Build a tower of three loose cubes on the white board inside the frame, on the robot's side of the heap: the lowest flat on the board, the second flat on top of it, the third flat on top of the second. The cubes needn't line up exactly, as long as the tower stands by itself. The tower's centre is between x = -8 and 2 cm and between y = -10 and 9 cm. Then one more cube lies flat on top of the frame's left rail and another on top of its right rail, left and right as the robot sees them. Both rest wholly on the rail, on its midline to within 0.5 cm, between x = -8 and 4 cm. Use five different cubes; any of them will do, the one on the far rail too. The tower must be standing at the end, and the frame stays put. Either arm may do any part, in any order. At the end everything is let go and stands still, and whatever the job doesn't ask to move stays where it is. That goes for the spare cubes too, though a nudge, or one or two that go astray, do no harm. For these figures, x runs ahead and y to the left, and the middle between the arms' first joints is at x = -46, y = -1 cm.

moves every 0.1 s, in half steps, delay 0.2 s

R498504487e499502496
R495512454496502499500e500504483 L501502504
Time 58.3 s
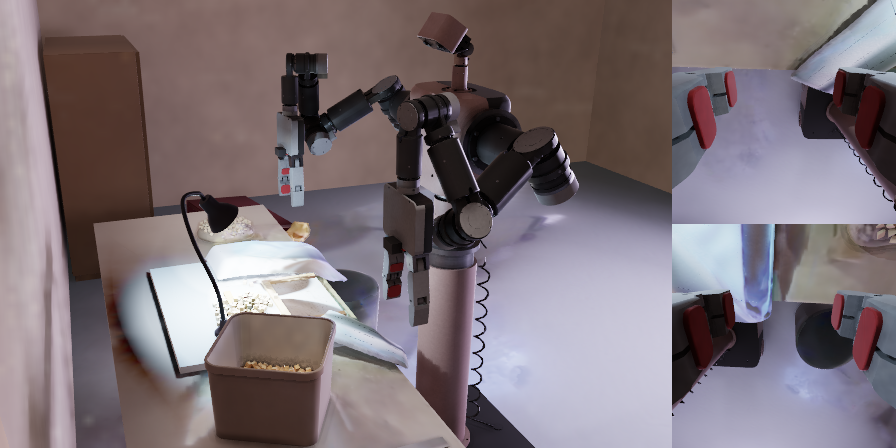C519 R460663798499600498467501594105e476610827 L529661602501600503468498595104e557608587

R491522410492504499500e499508466 L501502504
R485532372489506502500e500512449
R478540342487506508500e502514437
R470542323485502512500e506514428
R466536311485498518500e510512421
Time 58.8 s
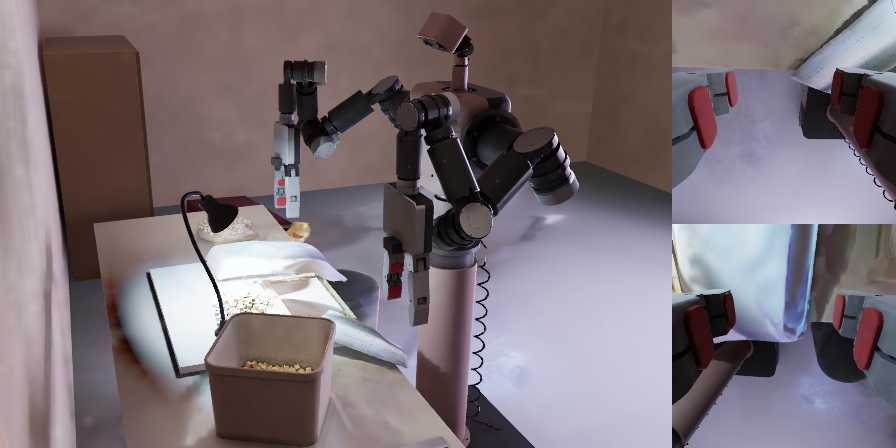C519 R457667775497599490470509595106e476612819 L529661602501600503468498595104e557608587

R467526307483496524500e516510421
R472514311482492528500e521510427
R479500321481488530500e523508434
R489490346482486528500e521506444
R496486382486488523500e518504460
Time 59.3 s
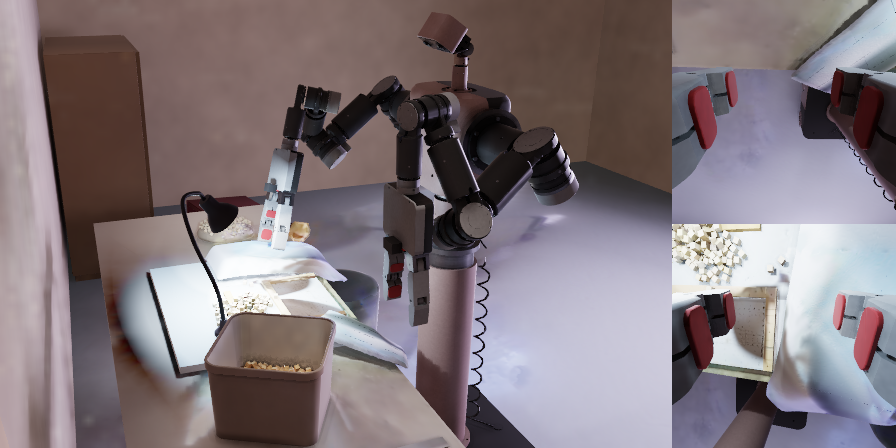C519 R449673724478594472463519591106e479614800 L529661602501600503468498595104e557608587

R501490430493492514500e511500474
R500498477e504498489
hold
R497502503
R497502503
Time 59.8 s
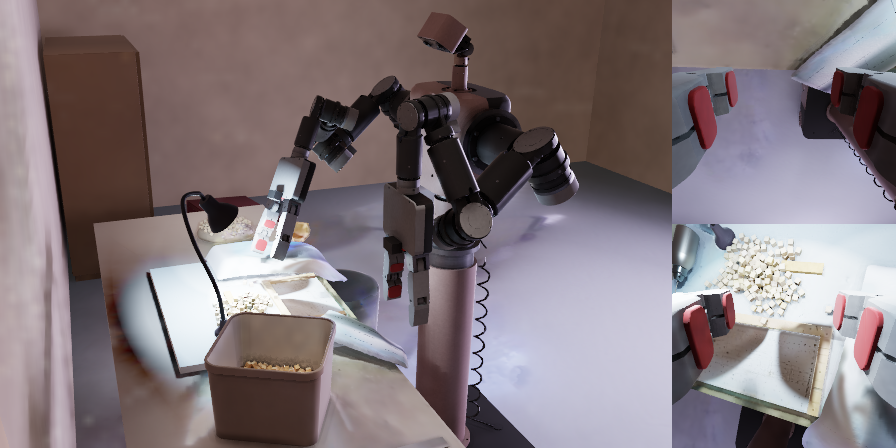C519 R448670703468587462454521586106e482615791 L529661602501600503468498595104e557608587

R495502502
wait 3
R499502496e502504501
R496508482495496502500e506518502
R492516468490492505500e515540505
R489526458487490508500e523556508
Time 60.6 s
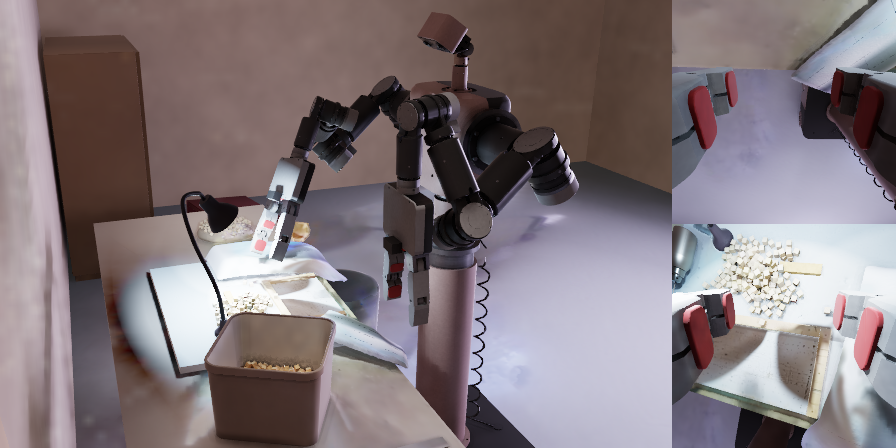C519 R447671702468587462454521586106e483616792 L529661602501600503468498595104e557608587

R485530451483490511500e531566508
R483532452485488514500e541574510
R483534458485488518500e550578513
R483530464486488523500e559580518
R485530476489488526500e567576521
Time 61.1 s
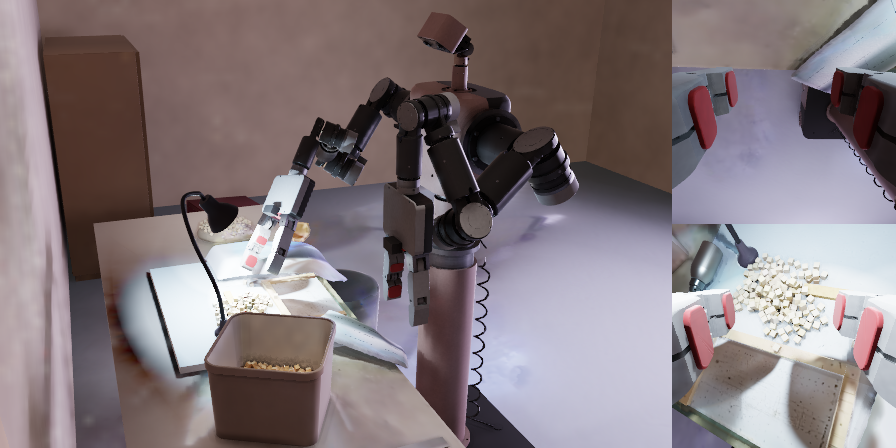C519 R443677690463576447442526577106e491632794 L529661602501600503468498595104e557608587

R488528485493490527500e571570522
R493524496495490528500e573562523
R497522503497490527500e573554523
R501520509500492525500e567542521
R505514510501494522500e556532517
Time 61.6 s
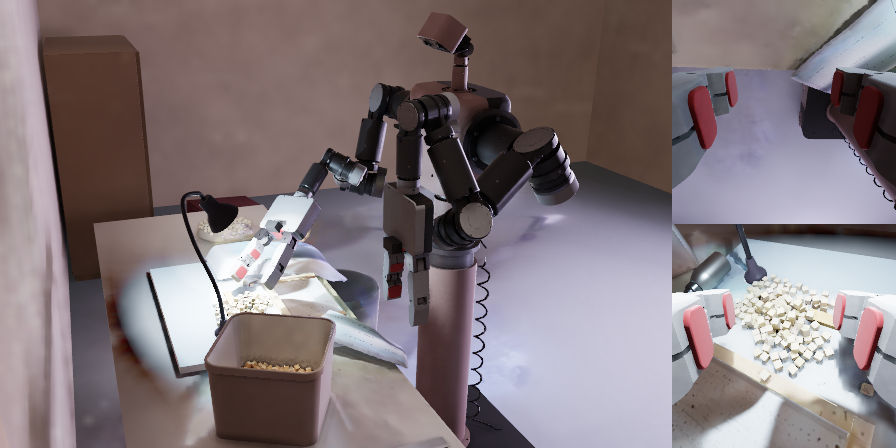C519 R439682684451560437429515569106e508649799 L529661602501600503468498595104e557608587

R505512510503496516500e542520512
R504508508503498510500e524510504
R503504503e510504501
hold
hold
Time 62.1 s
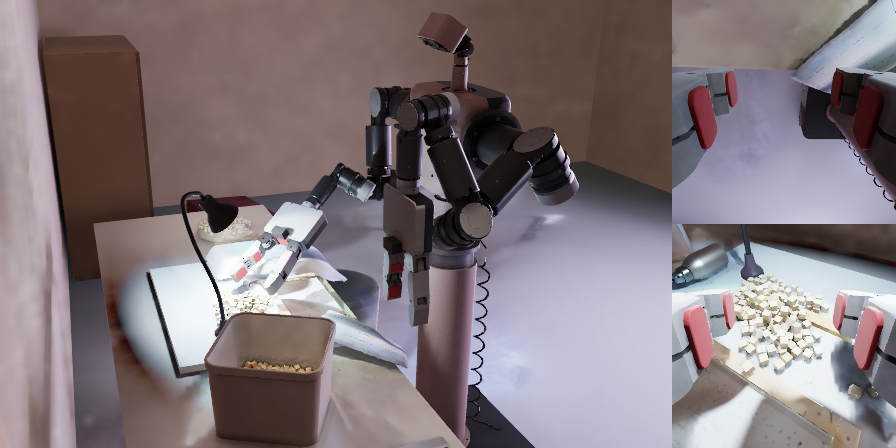C519 R439685687445553435425503566106e519656803 L529661602501600503468498595104e557608587

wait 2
R500502500500500500460
R500504500500500500460
R500504500500500500470
R500504500500500500465
R502504501
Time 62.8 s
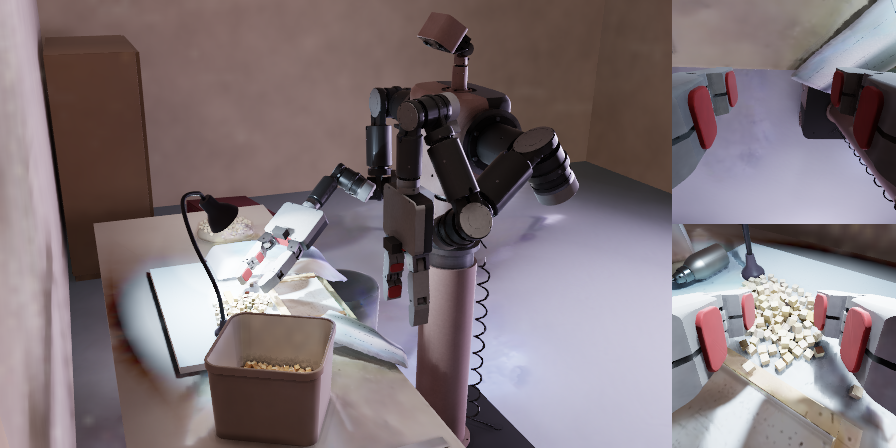C519 R439685686445553435424503565051e519657803 L529661602501600503468498595104e557608587

R499504502500500500508
R499506502
R499504502
R501506503
R500504500
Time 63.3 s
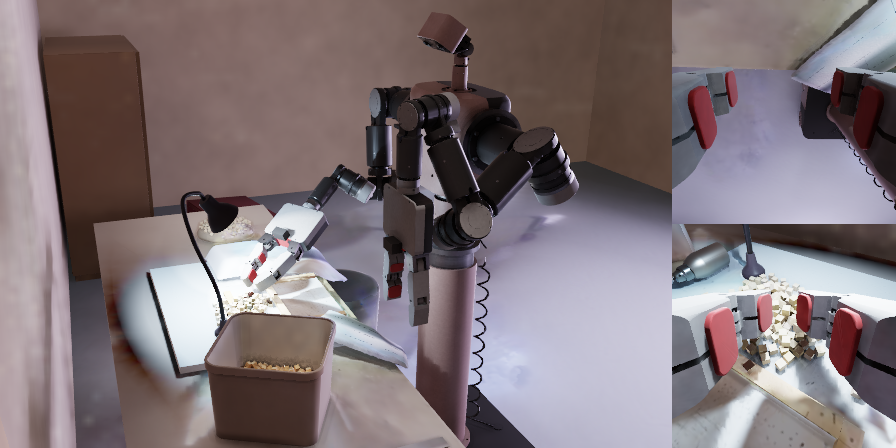C519 R439685686445552435424503565034e520657803 L529661602501600503468498595104e557608587

R500504500
R499504502
R499504502
R501506503
R501504503
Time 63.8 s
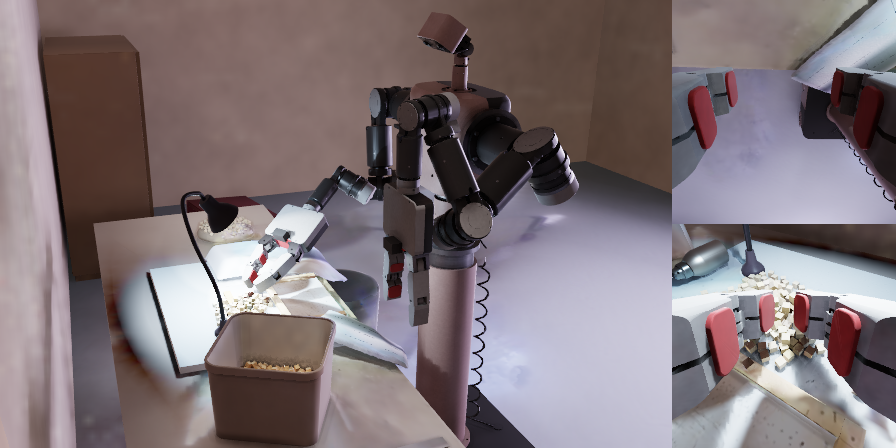C519 R439686686445552435424502565030e520657804 L529661602501600503468498595104e557608587

R501504503
R499502502500500500505
R501504503
R501504503
R501504503499500497505
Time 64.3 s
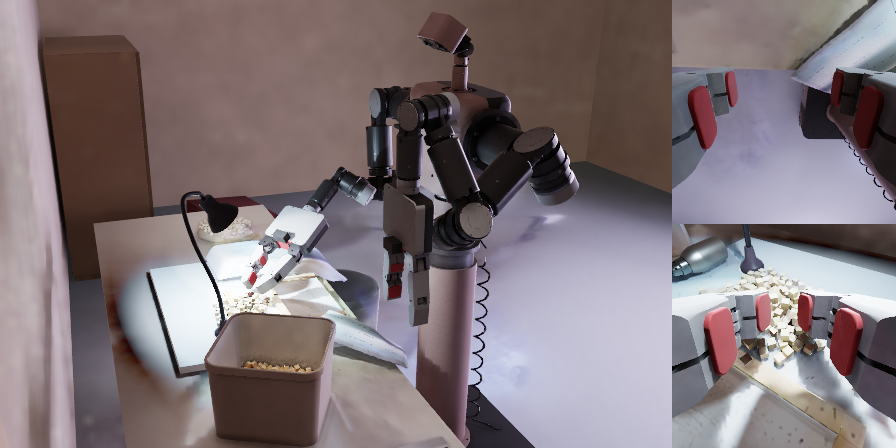C519 R440688687445553435424502565030e521657804 L529661602501600503468498595104e557608587

R502504501
R501504503e511502498
R501502503500500500505
R503504503
R501504503
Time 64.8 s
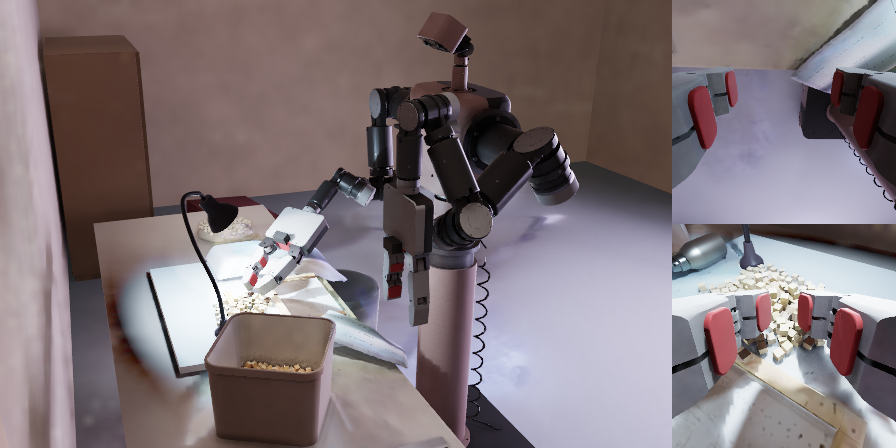C519 R440689688446553435424503565035e522658805 L529661602501600503468498595104e557608587

R501506503500500500505
hold
R501504503
R501502503500500500506
R503504503
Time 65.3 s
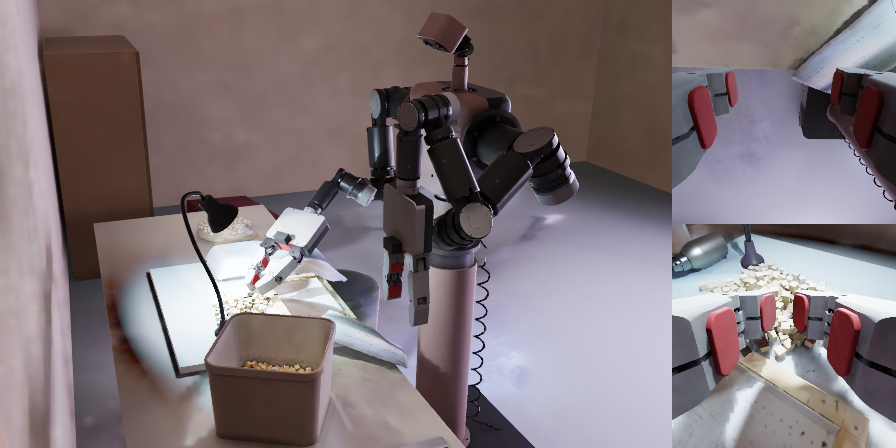C519 R441689688446553434424504565030e523658805 L529661602501600503468498595104e557608587

R503504503
R501504503500502500508
hold
R500504500
R500506500500500500508
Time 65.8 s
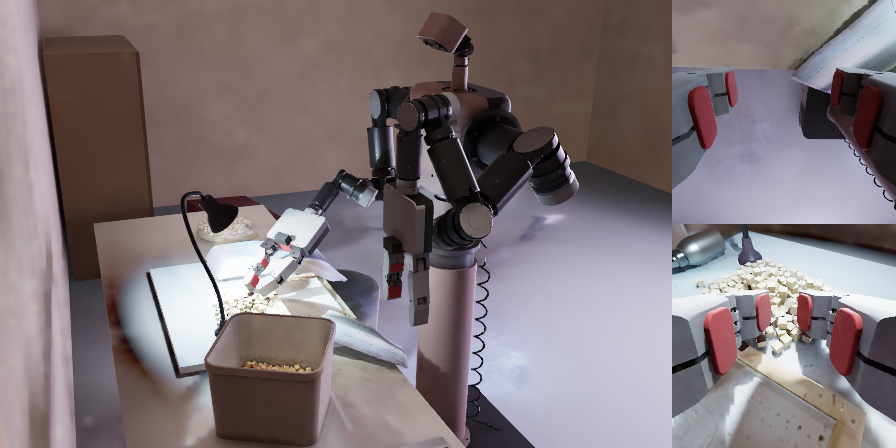C519 R441690689445553435425503566030e524659806 L529661602501600503468498595104e557608587

hold
R498502499
R498504499500500500508
hold
R501502498
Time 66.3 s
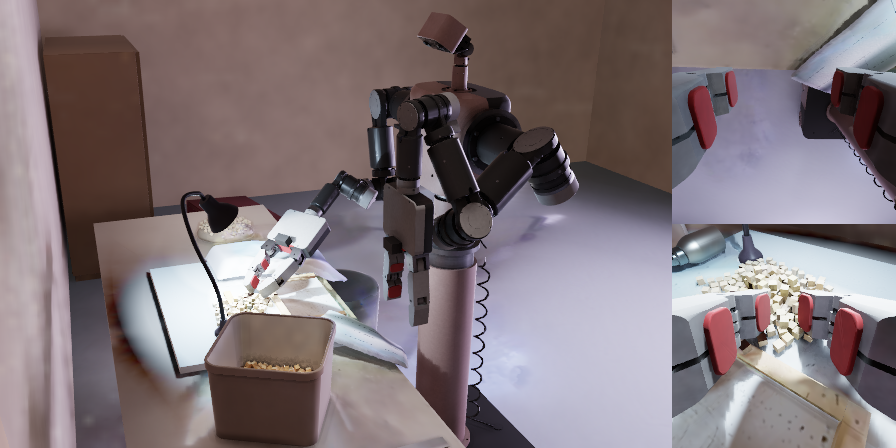C519 R441691689446553435424503565035e524659806 L529661602501600503468498595104e557608587

R499504497500500500507
hold
R498502499
R498504499500500500508
hold
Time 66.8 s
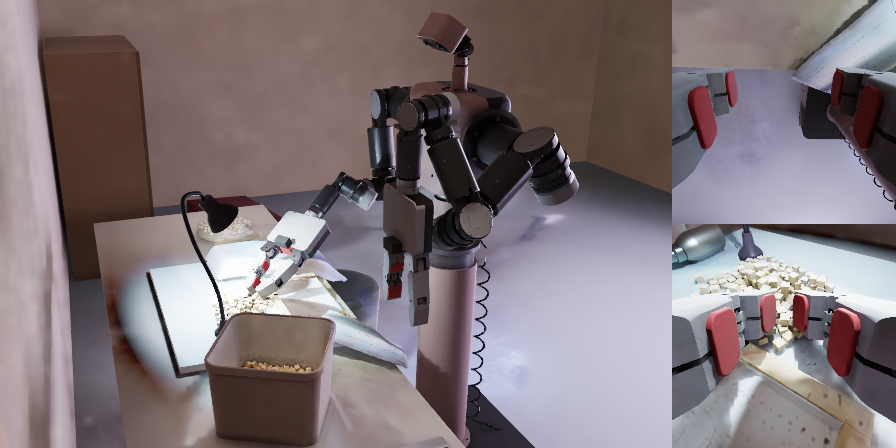C519 R441692689446553435424503565030e524659806 L529661602501600503468498595104e557608587

hold
R498504499
hold
R500504500500500500505
R501504498
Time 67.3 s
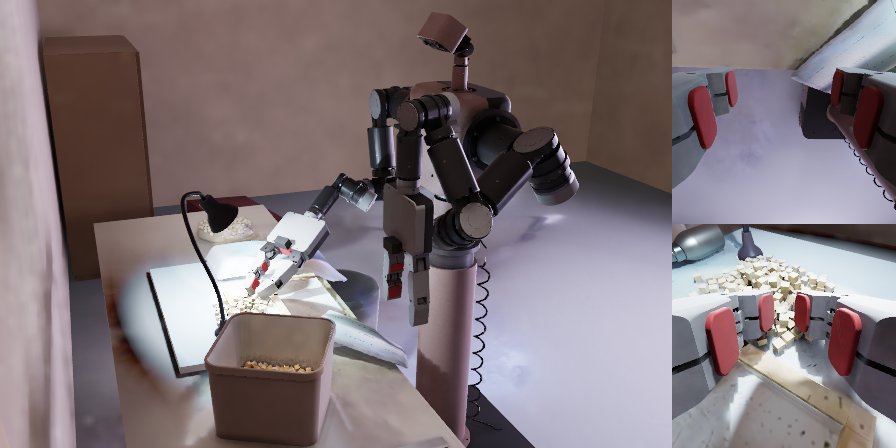C519 R440693688446553435424502565030e524659806 L529661602501600503468498595104e557608587

hold
R500500500
hold
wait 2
R500500500500500500484
R500500500500500500484
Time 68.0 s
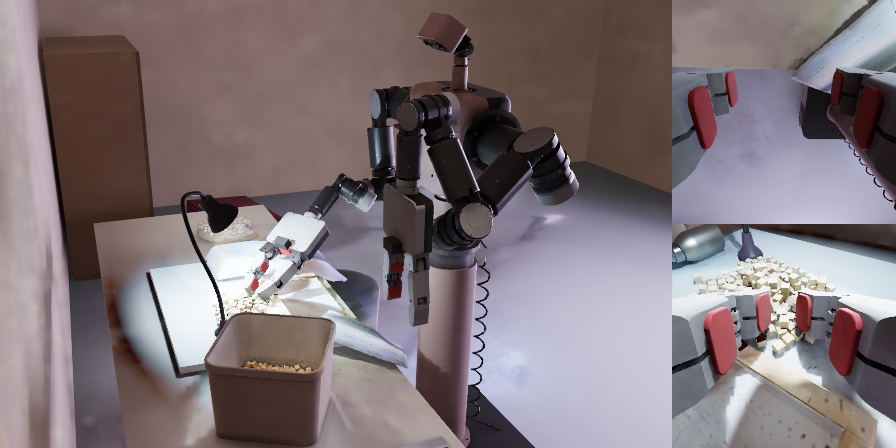C519 R440693688445552435424502565032e524659805 L529661602501600503468498595104e557608587

hold
hold
hold
hold
hold
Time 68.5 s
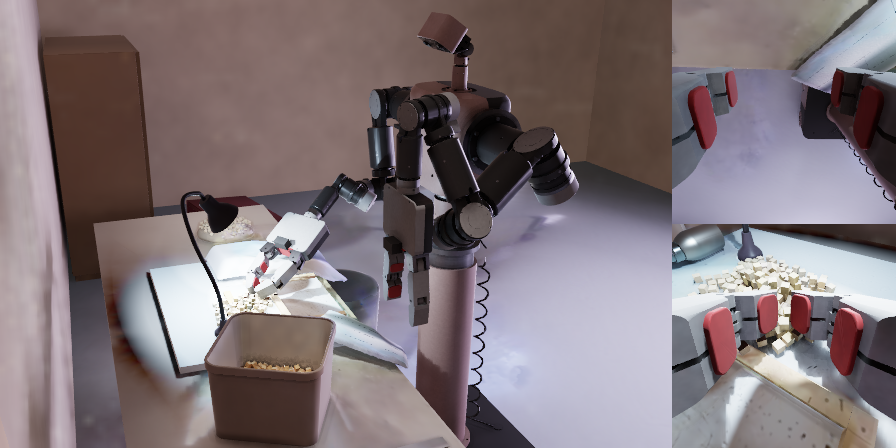C519 R440693688445553435424502565016e524659805 L529661602501600503468498595104e557608587

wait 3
R500492500
R500484500
R507478498500494500500
R512472496500486500500
R523470495500484500500
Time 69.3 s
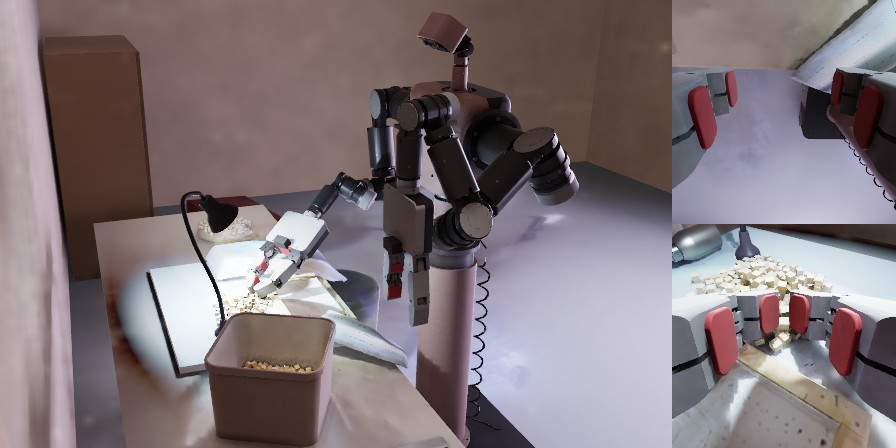C519 R440692688446553435424503565015e523658806 L529661602501600503468498595104e557608587

R532468494499484502500
R520484496500490500500e474494521
R504496499e482494511
hold
hold
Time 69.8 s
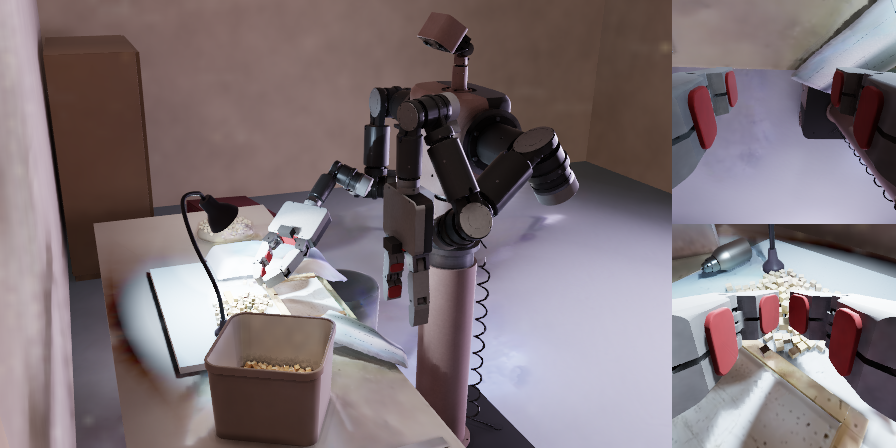C519 R446685687454553429417503556015e517657810 L529661602501600503468498595104e557608587

hold
R511508498e515506499
R541528491e549516493
R575546485e582524490
R593548481e599522489
R588538484e592514489
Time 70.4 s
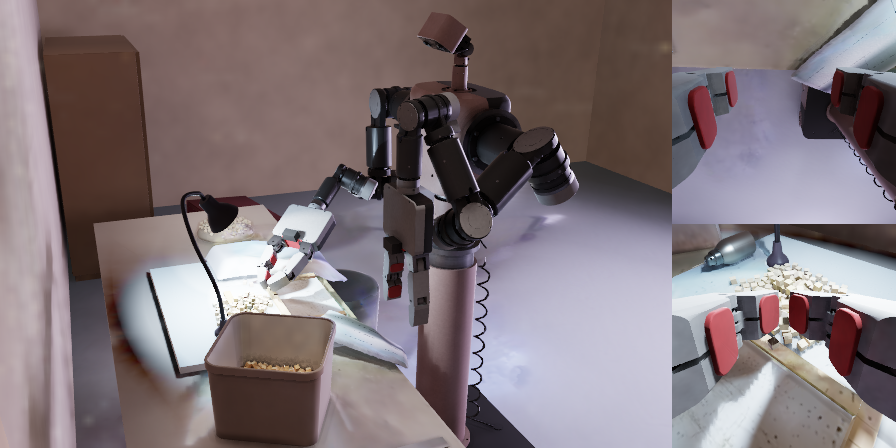C519 R451689686453553429417503556015e521659809 L529661602501600503468498595104e557608587

R561522489e563506494
R500500500500500500500
R500500500500500500500
R497494501
R517514500
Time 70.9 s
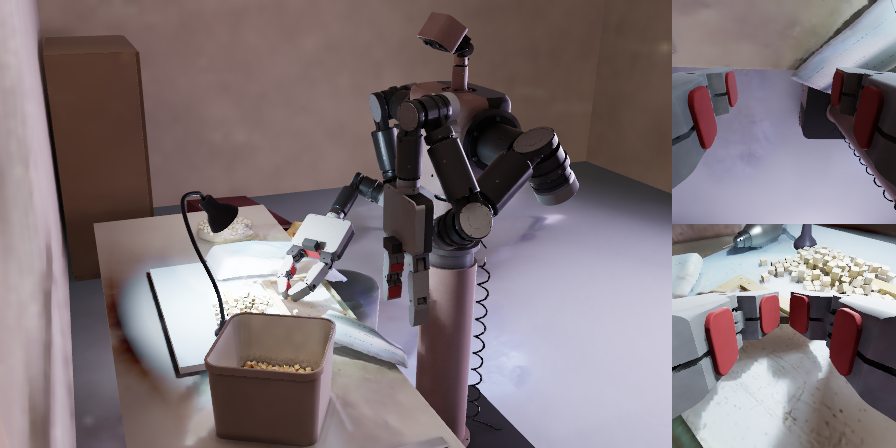C519 R460692683453552429417502556015e534661807 L529661602501600503468498595104e557608587

hold
hold
hold
R500492500
R500486500
R504490499
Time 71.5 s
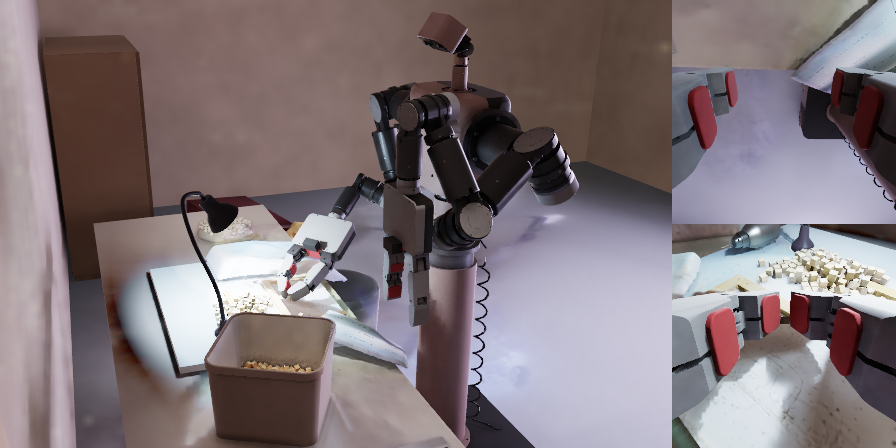C519 R462693684453552429417501556015e535661807 L529661602501600503468498595104e557608587

R509498499e492500506
R511500499e492500506
R509500499
R509500499
R506500500
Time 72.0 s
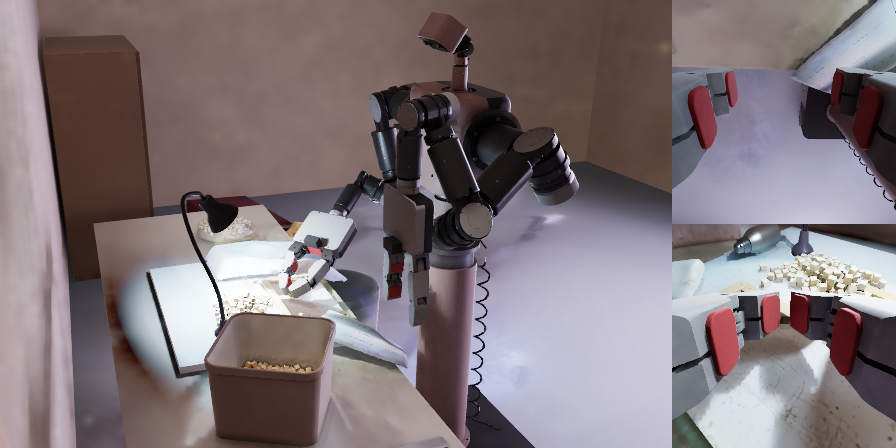C519 R463690683452552429417502556015e534661808 L529661602501600503468498595104e557608587

R506500500
R504502499501500498500
R504504499
R504504499
R503504499
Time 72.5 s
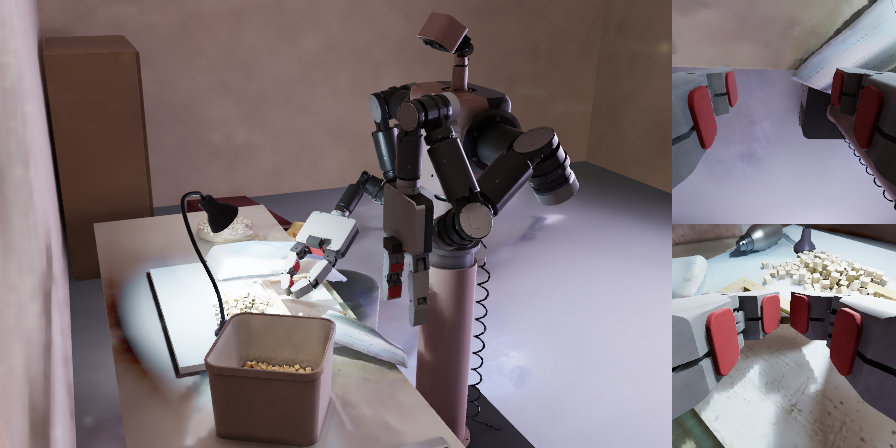C519 R464691684453553429417502556015e535661807 L529661602501600503468498595104e557608587

R503504499
R504504499
R504504501
R504504501
R504504499
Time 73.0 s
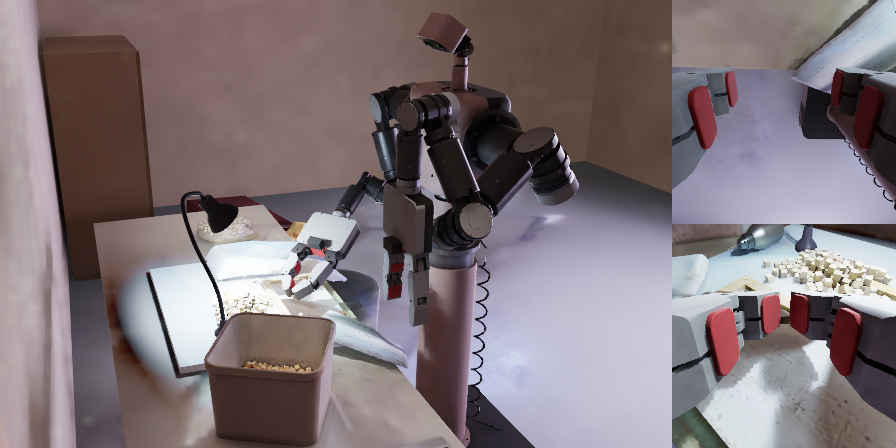C519 R465692683453552429418502557015e536661808 L529661602501600503468498595104e557608587

R503504499
R503504499
hold
hold
hold
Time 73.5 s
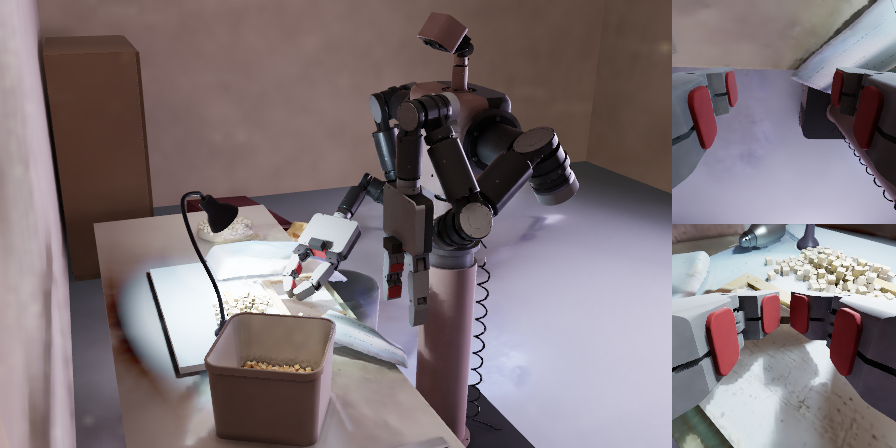C519 R466693683453552429417502556015e537662808 L529661602501600503468498595104e557608587

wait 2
R502502501
R502504501
R502504501
R502504501
hold
R501504503
R501504503
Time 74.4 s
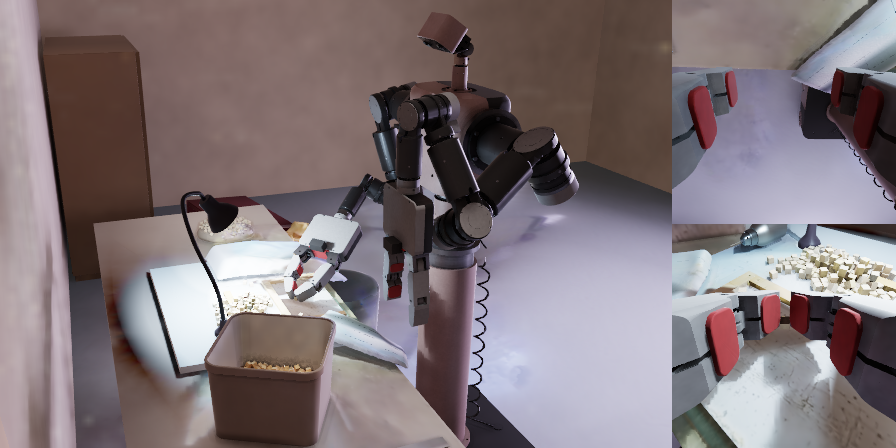C519 R466693683453552429417502556015e537662808 L529661602501600503468498595104e557608587

hold
R500502500
R500504500
R500506500
R500506500
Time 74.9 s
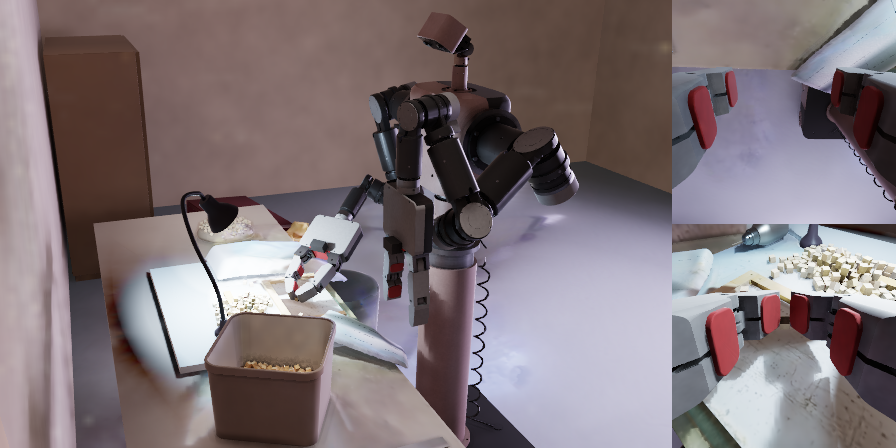C519 R467694683453552429417502556015e537662808 L529661602501600503468498595104e557608587

R500504500
R500504500
R500506500
R500506500
R500504500
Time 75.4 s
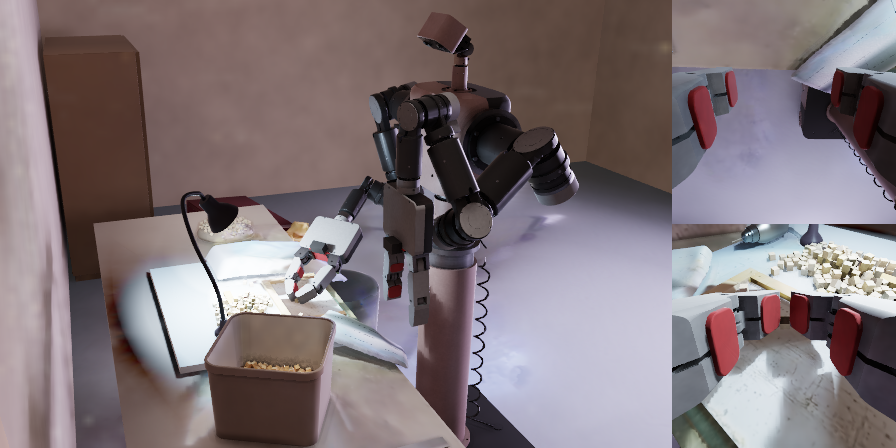C519 R467695683453552429417502556015e538662809 L529661602501600503468498595104e557608587

R500504500
R500500500
R500500500
hold
hold
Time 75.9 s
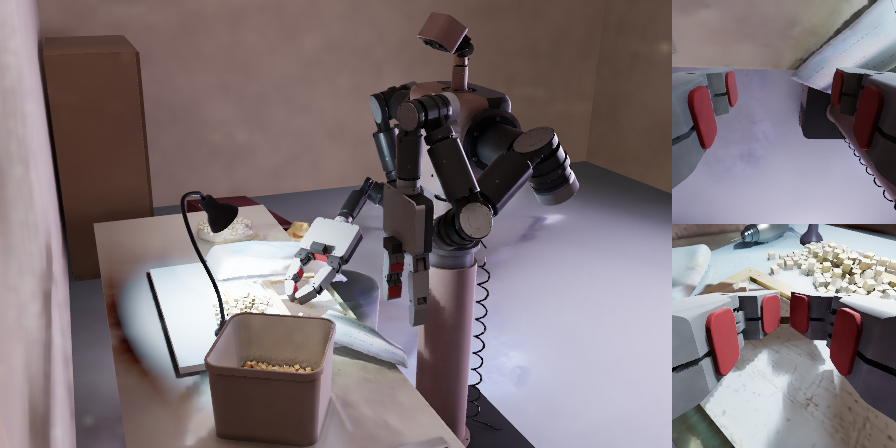C519 R467695683453552429417502556015e538662809 L529661602501600503468498595104e557608587

R500500500500500500519
R500500500500500500519
R500500500500500500508
hold
R500492500
R500486500
